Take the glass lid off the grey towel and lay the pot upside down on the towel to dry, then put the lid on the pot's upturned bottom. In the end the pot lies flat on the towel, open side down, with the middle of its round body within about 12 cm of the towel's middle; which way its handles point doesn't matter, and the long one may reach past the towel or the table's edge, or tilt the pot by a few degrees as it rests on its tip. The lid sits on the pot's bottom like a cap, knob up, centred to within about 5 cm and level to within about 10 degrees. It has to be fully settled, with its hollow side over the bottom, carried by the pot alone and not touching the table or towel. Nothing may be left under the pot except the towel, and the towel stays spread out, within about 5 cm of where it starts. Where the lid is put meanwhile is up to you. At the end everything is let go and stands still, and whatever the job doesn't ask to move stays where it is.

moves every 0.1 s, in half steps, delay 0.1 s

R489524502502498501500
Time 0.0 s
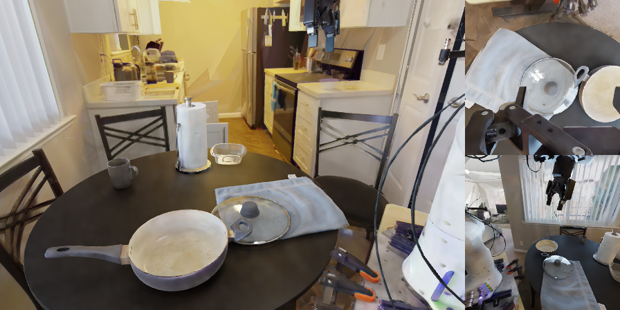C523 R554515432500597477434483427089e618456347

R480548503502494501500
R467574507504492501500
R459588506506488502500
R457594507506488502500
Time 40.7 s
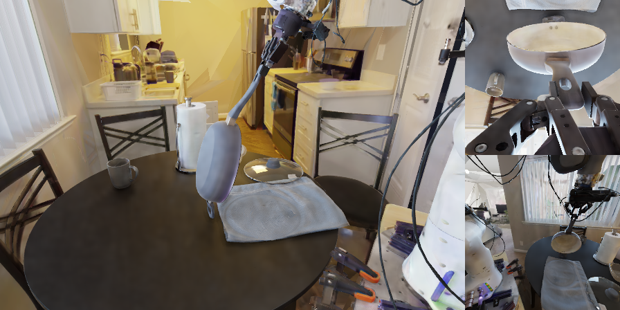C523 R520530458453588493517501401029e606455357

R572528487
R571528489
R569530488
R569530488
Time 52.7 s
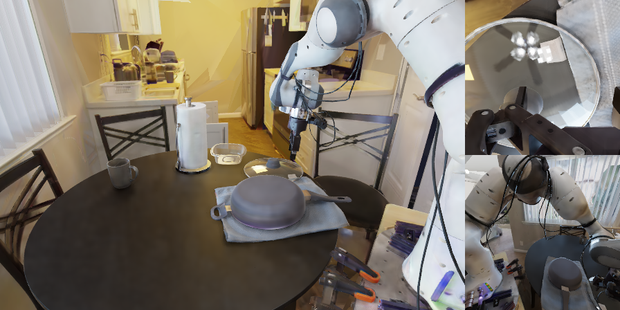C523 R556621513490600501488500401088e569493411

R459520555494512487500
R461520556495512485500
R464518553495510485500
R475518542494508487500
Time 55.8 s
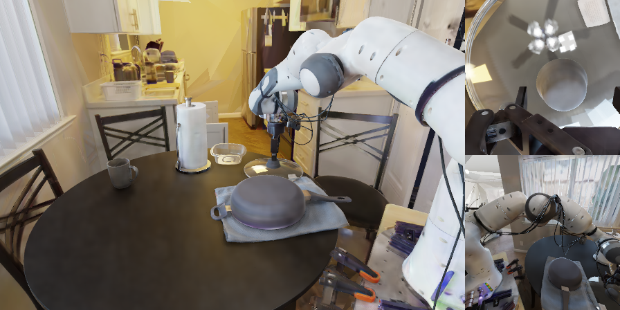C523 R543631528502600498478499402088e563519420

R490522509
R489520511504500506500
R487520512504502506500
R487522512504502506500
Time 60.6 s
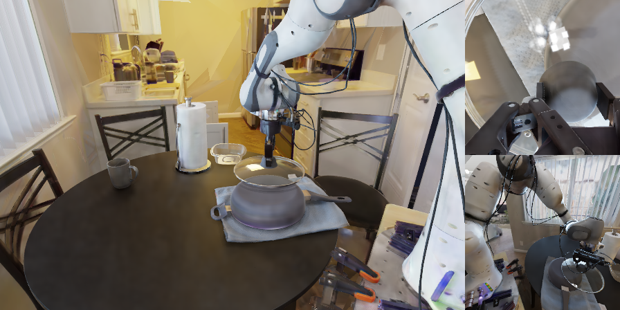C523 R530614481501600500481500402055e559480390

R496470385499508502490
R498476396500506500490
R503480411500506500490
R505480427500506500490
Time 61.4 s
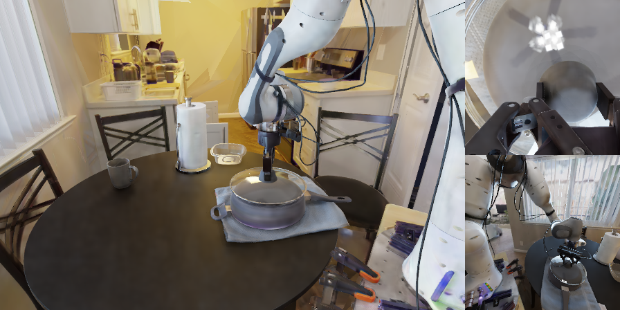C523 R527617460502600500481500402055e561473380

R502490477499506504490
R500492478499508504490
R498494482499508504490
R498496484499508504490
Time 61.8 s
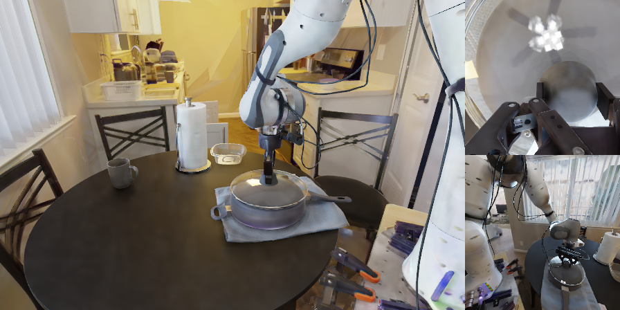C523 R528618458502600500481500402055e560473380

R500492489501506503490
R501490492501506503490
R502486494499506502490
R502484494499508502490
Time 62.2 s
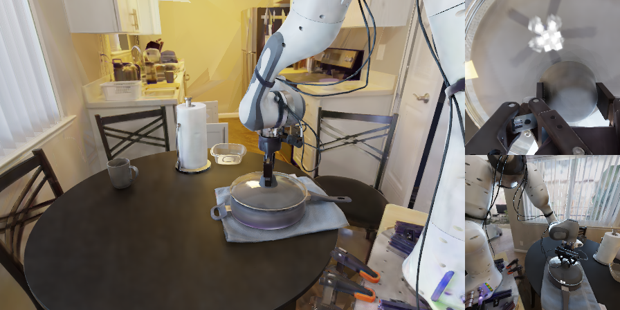C523 R527620457502600500481500402055e560473380

R501484496499508504490
R501484496499508504490
R501484496499506502490
R501484496
R500484494
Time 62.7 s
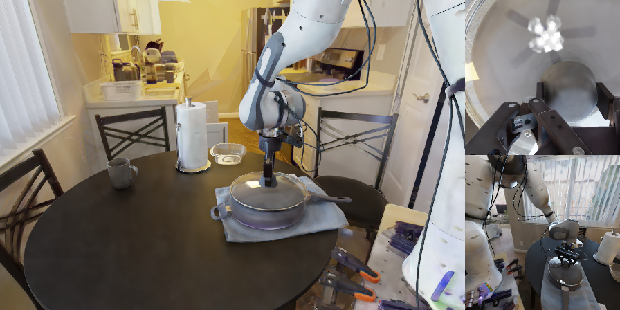C523 R527619457501600500479500402055e560473380

R503488493
R505492493
R506496496
R503500497
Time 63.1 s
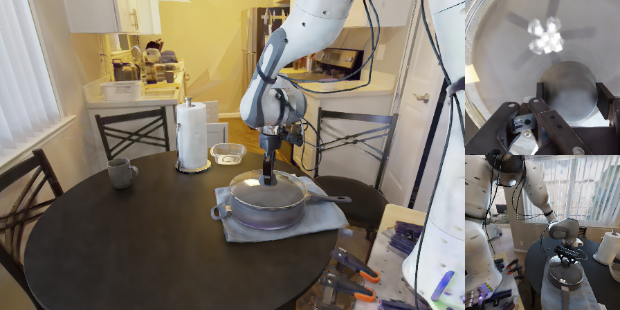C523 R527618456500600500477500403055e562472379

hold
hold
hold
hold
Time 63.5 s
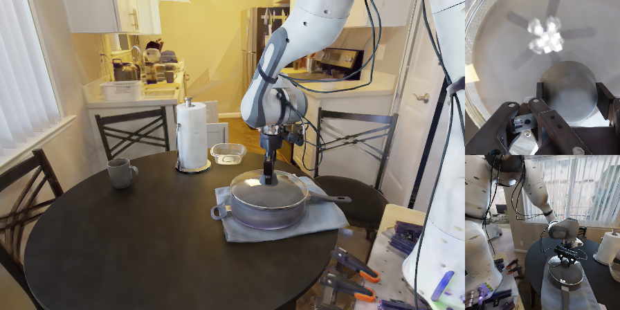C523 R528617456500600500478500402055e562472379

hold
hold
hold
hold
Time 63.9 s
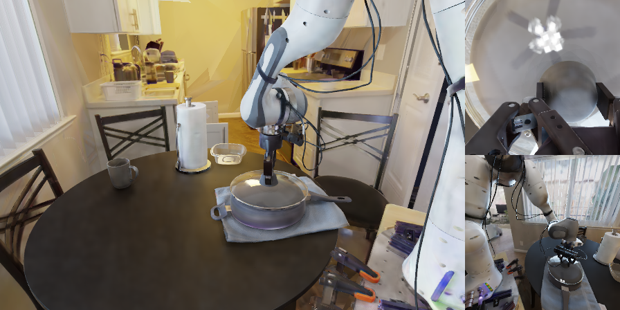C523 R528617456501600500478500402055e562472379

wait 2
R499510504
R499516504
R499516504
R499514504
R496512505501500503526
R493508506501500503526
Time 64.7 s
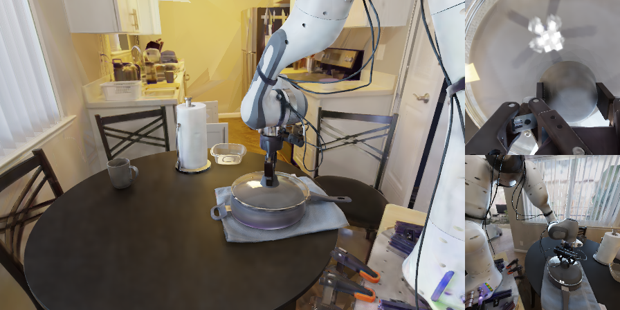C523 R529619455502600499478500402055e561472379

R491508505501500503526
R494508504501500503519
R500512500499500502510
R501514498
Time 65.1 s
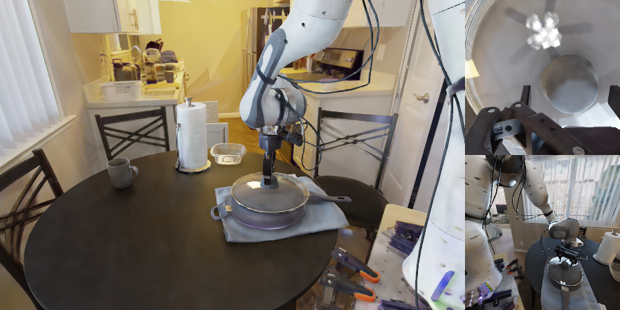C523 R527618456501600500478500402081e561472379

R503514499
R504512500
R504510501
R501506503
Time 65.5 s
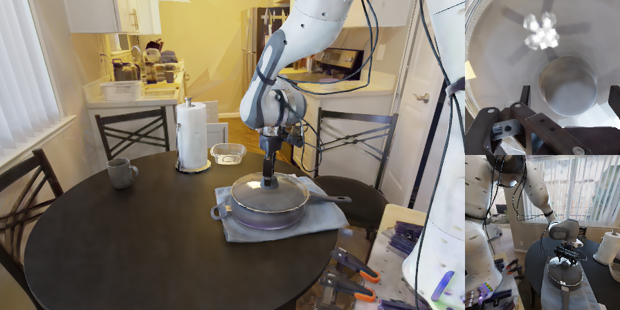C523 R528619456501600499478499403082e561472380

hold
hold
R499466502
R499434502
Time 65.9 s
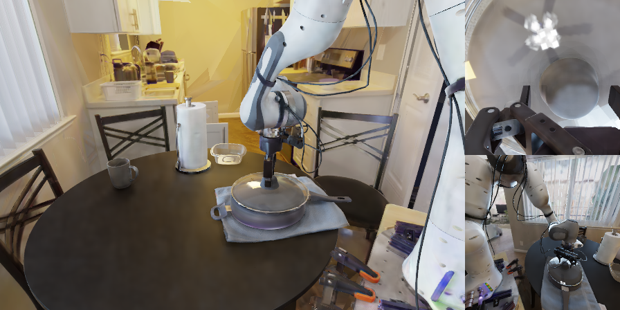C523 R528620456501600499478499402082e561472380

R500392500
R503358493
R503358482
R506370474494504500500
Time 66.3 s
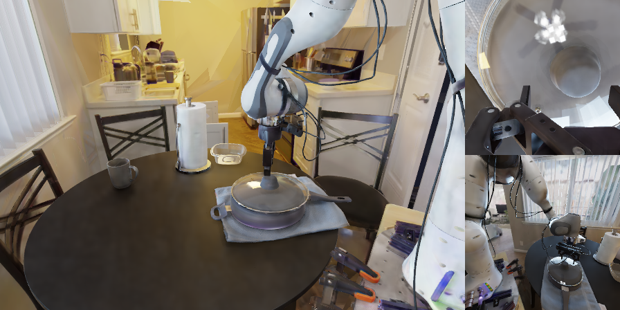C523 R527608459500600502480502402082e566468377

R511414472494506500500
R514452471493506497500
R518482471493504495500
R517496472494504493500
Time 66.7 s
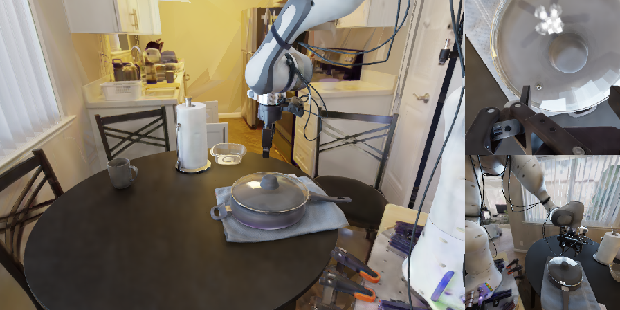C523 R525595459498600502480501402082e575463373

R517498474494504493500
R516496476496504494500
R512494481497502497500
R508492486
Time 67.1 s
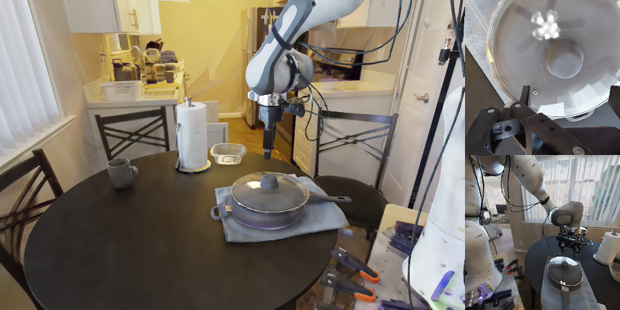C523 R527596457500600501479501402082e575463372

R506492491
R503494497
hold
hold
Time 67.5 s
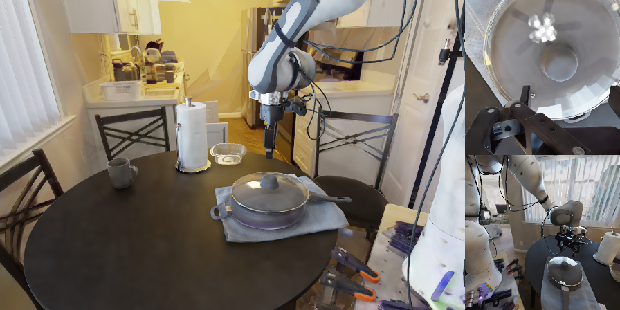C523 R528595456500600500478500402082e577462372

hold
hold
hold
hold
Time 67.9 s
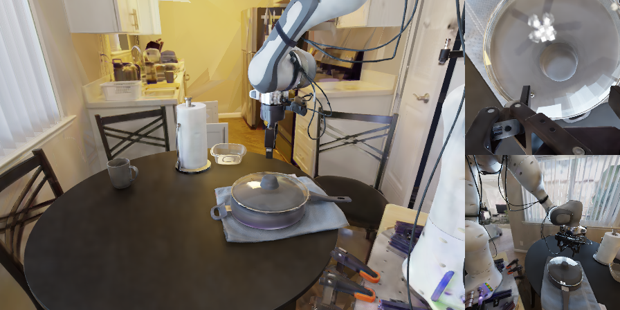C523 R528594456500600500478500402082e577462371

hold
hold
hold
hold
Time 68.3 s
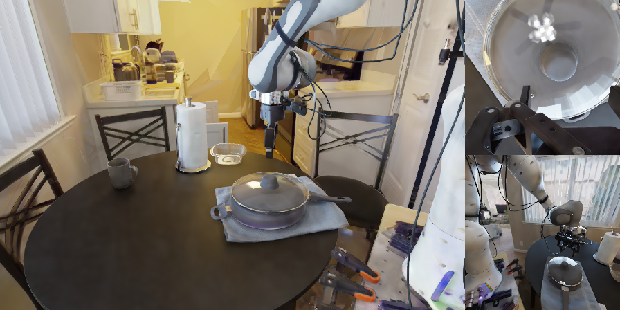C523 R528594456500600500478500402082e577462371

hold
hold
hold
hold
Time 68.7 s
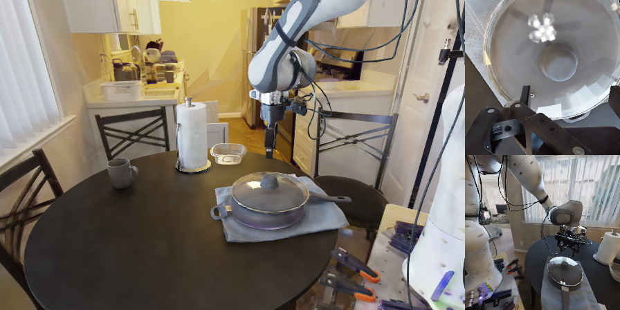C523 R528594456500600500478500402082e577462371

hold
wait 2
R499500504
R499498504
R499498504
done
